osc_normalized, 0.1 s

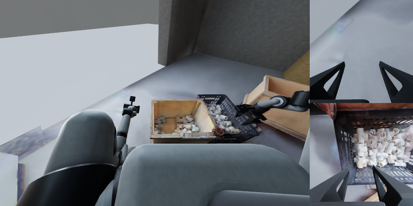R 360 -473 271, -1 20 -98, 100 -1 -2, 59. L 593 272 122, 75 11 -65, -3 -98 -20, 89. Base. Camera 63 60 740, 69 0 -72, 0 -100 0

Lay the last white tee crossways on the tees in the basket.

[0.000, 0.005, 0.001, 0.004, -0.001, 0.005, -0.32, 0.000, 0.000, 0.000, 0.000, 0.000, 0.000, -0.98, 0.000, 0.000, 0.000]
